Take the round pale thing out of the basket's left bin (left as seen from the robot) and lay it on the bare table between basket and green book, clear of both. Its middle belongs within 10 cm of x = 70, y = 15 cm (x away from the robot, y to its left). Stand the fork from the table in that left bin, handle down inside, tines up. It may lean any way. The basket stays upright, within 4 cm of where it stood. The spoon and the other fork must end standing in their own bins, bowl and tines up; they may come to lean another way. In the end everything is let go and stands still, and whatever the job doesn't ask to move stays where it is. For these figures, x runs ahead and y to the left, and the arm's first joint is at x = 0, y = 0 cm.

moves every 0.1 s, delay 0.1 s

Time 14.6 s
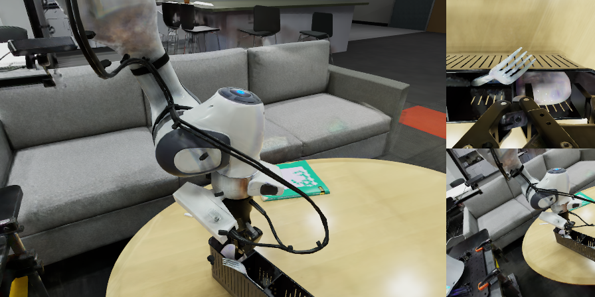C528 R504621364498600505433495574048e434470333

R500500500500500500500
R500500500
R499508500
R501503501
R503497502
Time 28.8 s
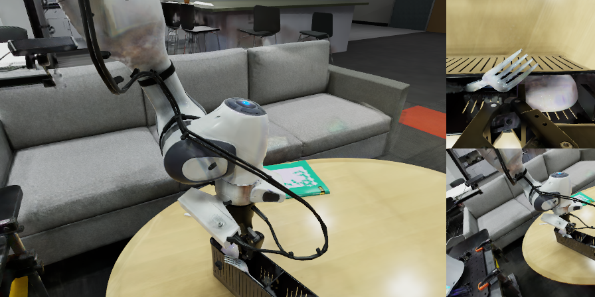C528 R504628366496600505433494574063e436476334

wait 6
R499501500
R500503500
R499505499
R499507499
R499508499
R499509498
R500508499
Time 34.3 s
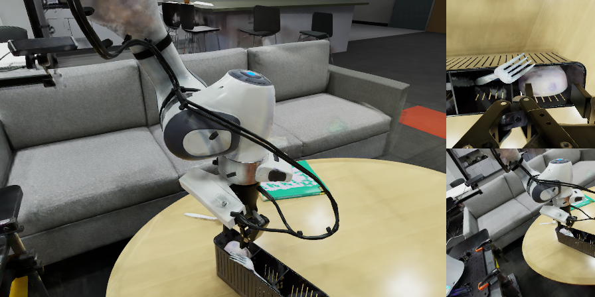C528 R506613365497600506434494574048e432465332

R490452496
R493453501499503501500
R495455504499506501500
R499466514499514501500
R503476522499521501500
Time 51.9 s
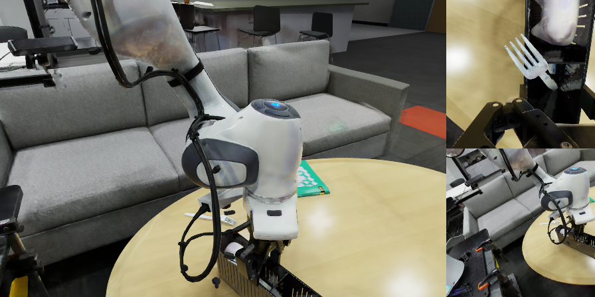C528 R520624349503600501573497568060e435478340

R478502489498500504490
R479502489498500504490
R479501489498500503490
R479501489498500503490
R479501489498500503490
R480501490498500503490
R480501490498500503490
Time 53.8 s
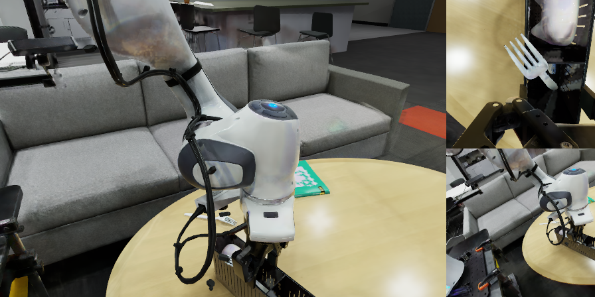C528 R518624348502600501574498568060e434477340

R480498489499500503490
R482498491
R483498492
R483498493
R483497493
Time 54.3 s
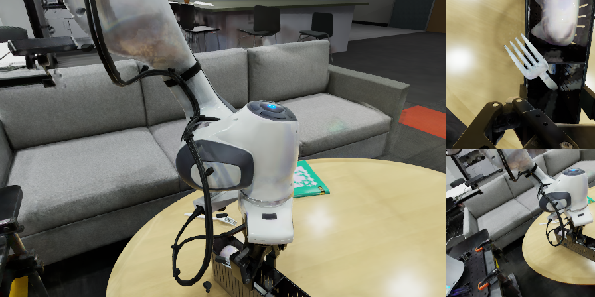C528 R517624347501600501574499568060e434476340

R485498493
R488497495
R494497498
R499497501
R502497503
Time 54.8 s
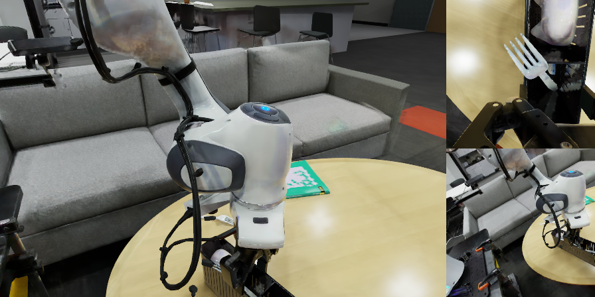C528 R512624344499600500574501567060e434475340

R504497504
R505497504
R505497504
R505497503
R505498502
R505498501
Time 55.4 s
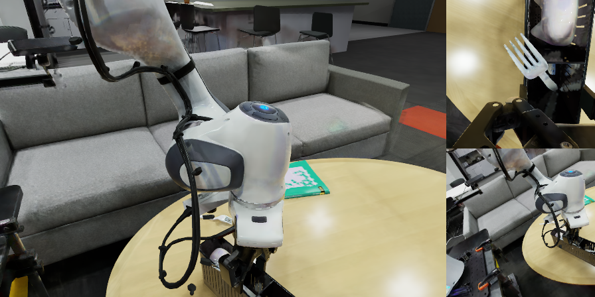C528 R512624345499600500574501568060e433474340

R504499500
R503500499
R502501499
R501501498
R501501498
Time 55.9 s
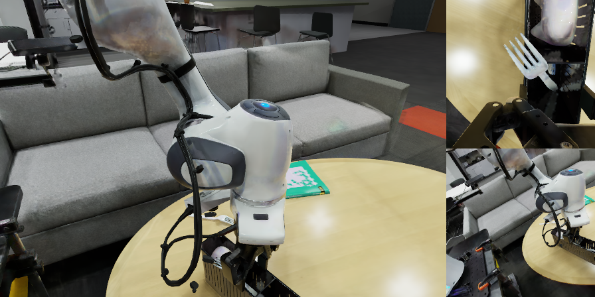C528 R513623346499600500573500568060e433474339

R501501498
R501501498
R501501498
R501501498
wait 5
R500503501
R501503501
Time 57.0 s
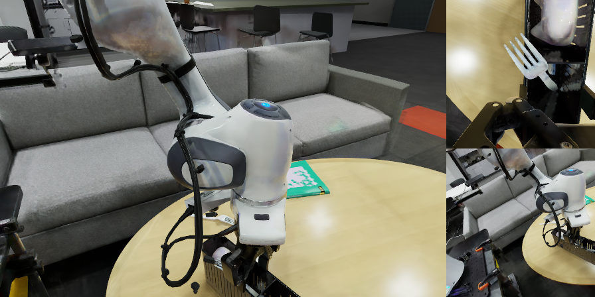C528 R513623345500600500574500568060e433474339

R501504502
R501504502
R501504502
R501503502
R501503502
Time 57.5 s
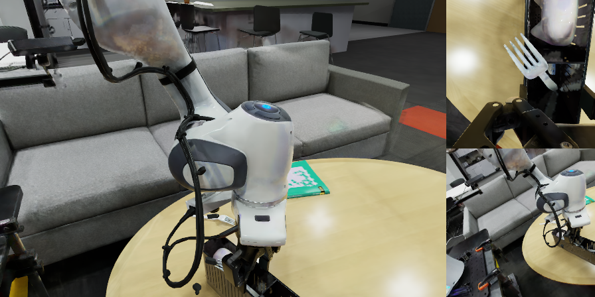C528 R514624345500600500574500568060e434475340

R500502502
R500502502
R499502501
R499502501
R499502501
R499502501
R499502501
R499502501
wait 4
R499501500500500500529
R499501500500500500529
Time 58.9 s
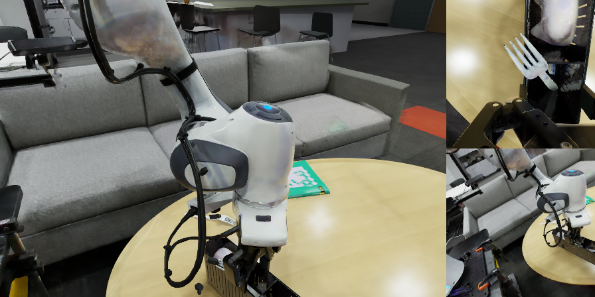C528 R514624346499600500574500568065e434475340

R499501500500500500529
R500500500500500500518
R501499500500500500506
R502498500
R501498500
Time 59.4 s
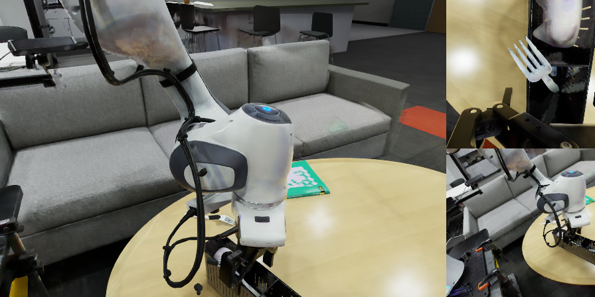C528 R514625346499600500574501568088e434476340

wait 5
R500488499
R500478499
R499467500
R496459502
R491463504500493500462
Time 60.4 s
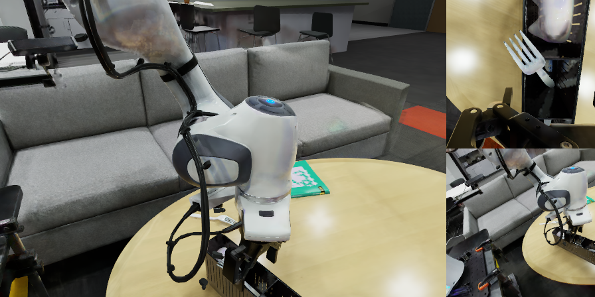C528 R516620346500600500574500568088e433473340

R486471505500486500462
R483481505501479501463
R482488504501475501479
R483492506502472501494
R484493507502472501500
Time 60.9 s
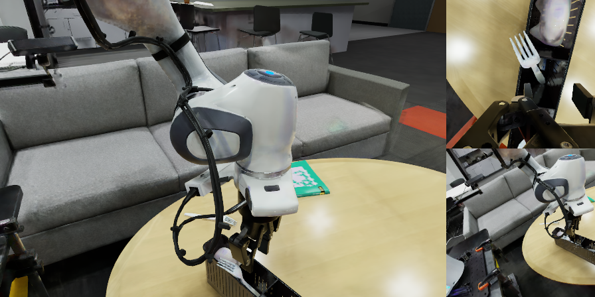C528 R514613349500600499558501582050e430467339

R486493508503471500500
R487493508503471500500
R487493508504471500500
R487492508504471499500
R488492509504471499500
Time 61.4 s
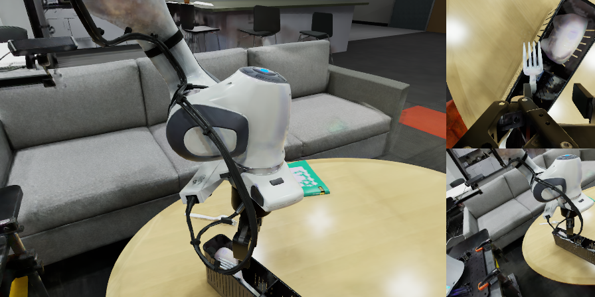C528 R511613352498600500527500596051e430466337

R487492509503471499500
R487492509503471499500
R487492510503471499500
R488493510503471499500
R488493509504472499500
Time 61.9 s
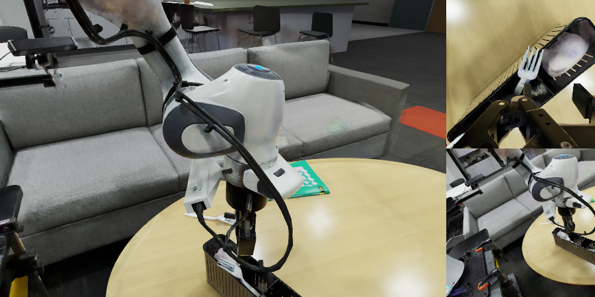C528 R508613355497600501494499600051e431464334

R488493509504472499500
R488493509504471499500
R488492509503471499500
R488492509503471499500
R488492509504472499500
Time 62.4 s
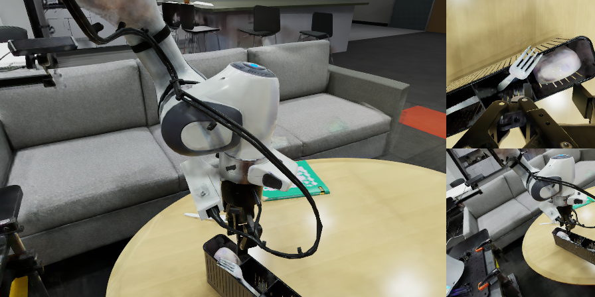C528 R506612359496600502458497591051e431463332

R487492509504473499500
R489492507503479499500
R490495505503481499500
R490497505503483499500
R491499505503485499500
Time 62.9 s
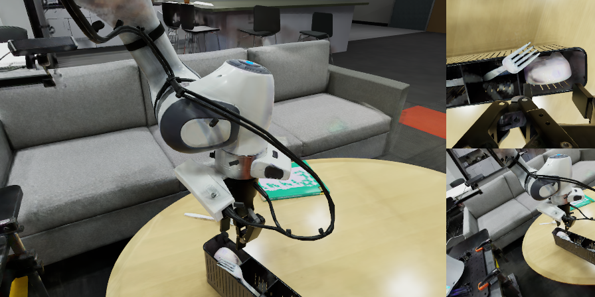C528 R504612361495600502440496580051e431463330

R492498503503489499500
R494497502503493499500
R495497502503495499500
R496497502502496499500
R496497502502496499500
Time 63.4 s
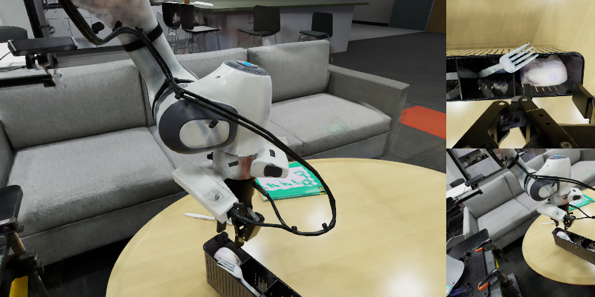C528 R503613362495600502434495575051e432463330

R496496501502497499500
R497496500
R498496499
R499497499
R499498500
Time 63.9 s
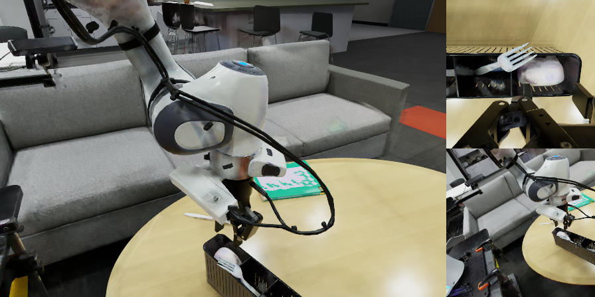C528 R502612362496600504432494573051e431462328

hold
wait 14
R504509502
R507517503500502500500
R507524503
R508530503
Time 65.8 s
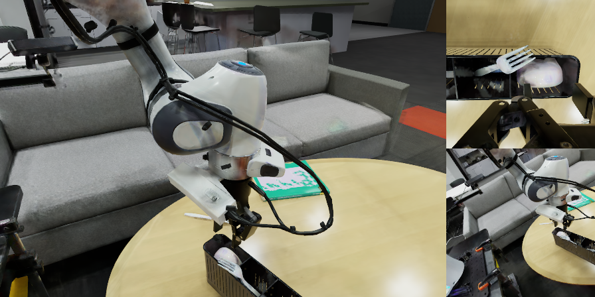C528 R501614362495600504432494573051e432463329

R507531502
R506530501
R505527500
R505523500
R505518499
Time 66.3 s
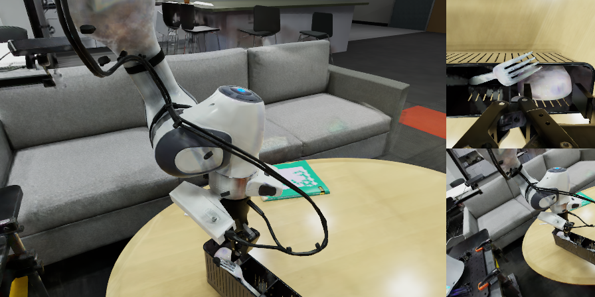C528 R501624362495600504432494574051e436470330

R505515499
R505511499
R505509499
R504506500
R503504501
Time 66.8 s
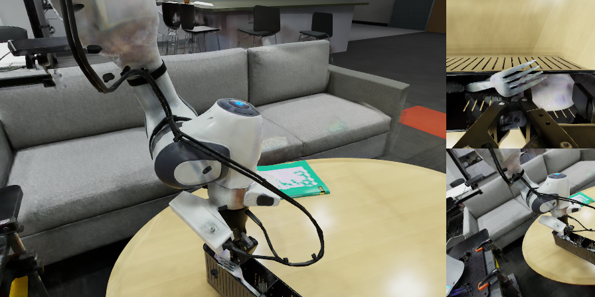C528 R501627362495600504433494574051e437472330

R501503502
R500502503
R498502505
R496502505
R496503505
R496503504
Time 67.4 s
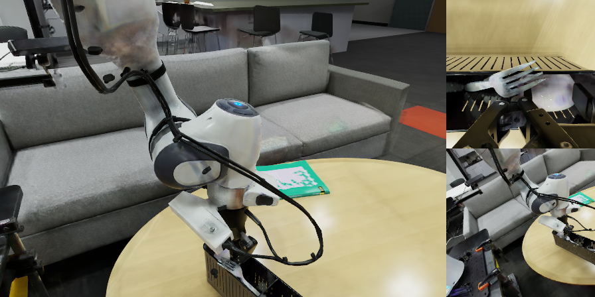C528 R500627363496600504432494573051e437473331

R496502503
R496502502
R498501500
R500500498
R502500497500501500506
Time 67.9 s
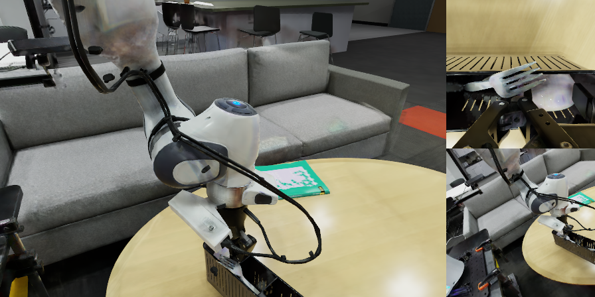C528 R500627363496600504433494574051e436473331

R503500496500501500506
R503501496500501500512
R503501497500501500506
R503501497500500500506
R504501498
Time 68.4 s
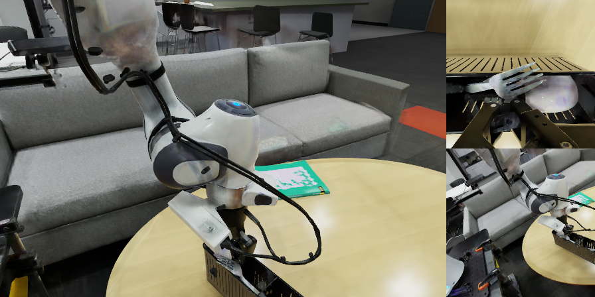C528 R500628363496600504433494574063e437473331

R504500498
R504500498
R504500498
R504500498
R504500499
R504500499
R504500499
R503500499
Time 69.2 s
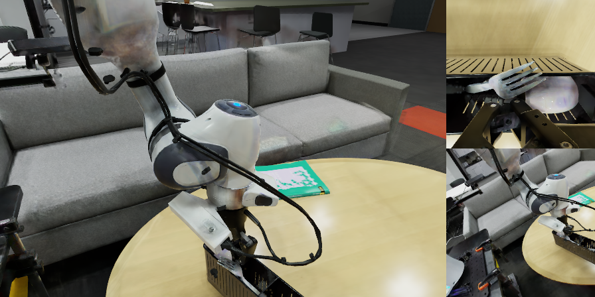C528 R501628362496600504433495574063e437473331

hold
hold
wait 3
R498502501
R498504501500500501500
R498506500
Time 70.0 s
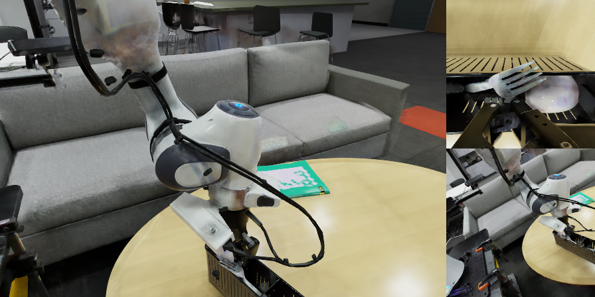C528 R501628362496600504433495574063e437474331

R498508500
R498508500
R498508500
R499506500
R499505500
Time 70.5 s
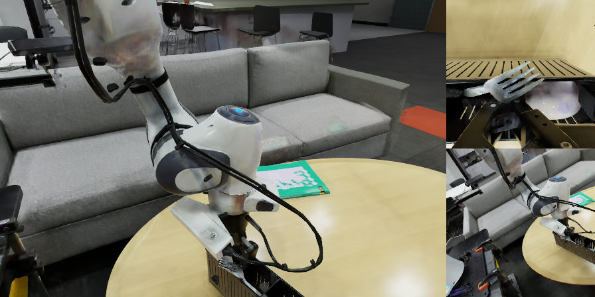C528 R501630362496600504433494574063e438475331

R498505500
R498505500
R498505500
R498505500
R498504500
R498504500
R498504500
R498504500
R499503500500500500485
R499501500500500500485
R499501499500500500486
hold
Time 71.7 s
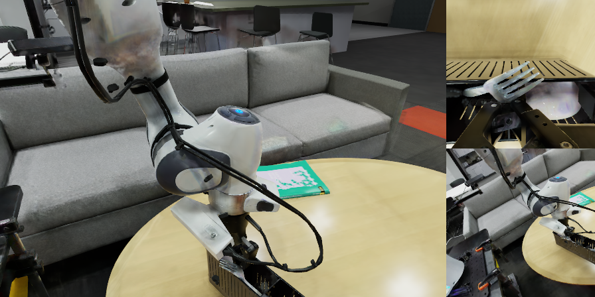C528 R501630362496600504433494574062e438475331

R498501499
R498500499
R498499498
R498497498
R497495497
R497493497
R497490497
R496488497
R496485497
R496482497
R496478497
R496475497
R495471497
R494468497
R492466498
R492465498
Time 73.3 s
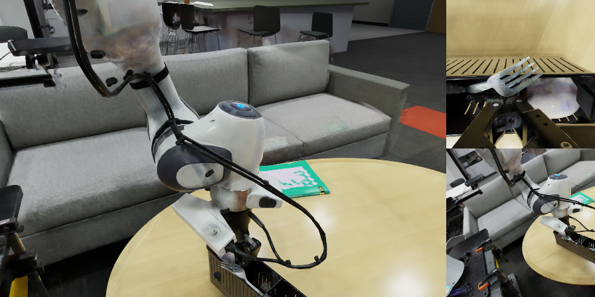C528 R503626361497600504433495574059e436472330

R491463498
R491463498
R490461498
R490460498
R490458497
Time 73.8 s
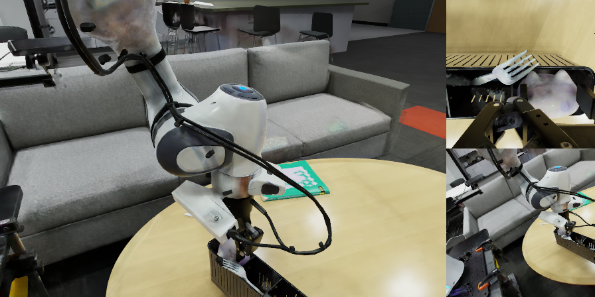C528 R503619362497600504433495574058e434466329

R489457497
R490453498
R491449498
R494449503500504501490
R496451507500507501490
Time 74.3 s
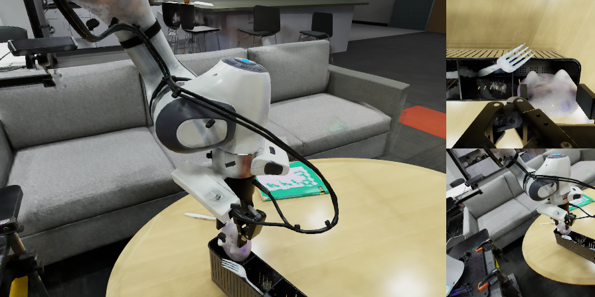C528 R504607362497600504433494574058e430460328

R501463517500515501490
R505474526500522501490
R509483535500526501490
R514488539500528501490
R519492540500529501490
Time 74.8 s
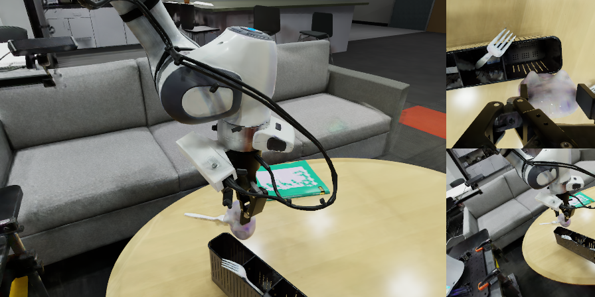C528 R507600372497600507454492589058e428459331

R523495539500529502490
R524499537500529502490
R524502536499529501490
R524507535499526501490
R523512536499523501490
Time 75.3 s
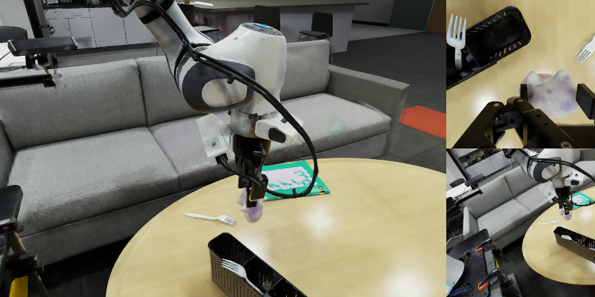C528 R514601383499600509483491598058e430466338

R522520535499516501490
R522527533499510500490
R519524526499506500490
R518527523499505500490
R517528522499504500490
